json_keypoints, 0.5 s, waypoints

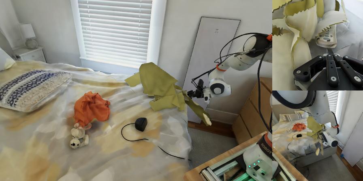R 661 -132 15, 67 60 -44, 63 -77 -9, 0. Camera -68 646 712, 75 -35 -56, -40 -91 4
{"arm": {"points": [580.8, -203.9, 67.5, 654.7, -124.2, 15.6, 667.3, -139.6, 13.9]}}

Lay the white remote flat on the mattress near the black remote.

{"arm": {"points": [581.8, -182.5, 67.9, 655.9, -102.8, 16.4, 668.6, -118.4, 14.6]}}
